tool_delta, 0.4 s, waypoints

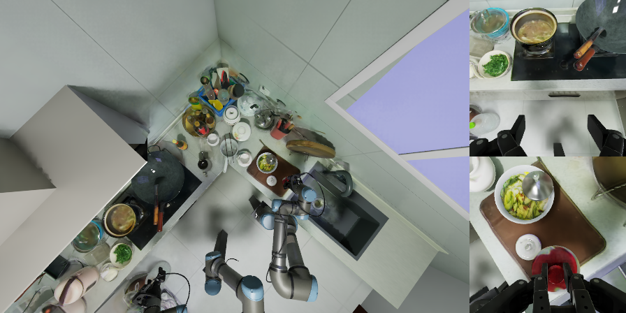R 398 1252 -66, -6 98 20, 95 0 31, 26. L -470 1039 -590, -37 88 31, 67 2 74, 87. Camera 1453, 0 100 10, 100 0 0

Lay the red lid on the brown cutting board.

R544522626500500500474 L500500500500500500501
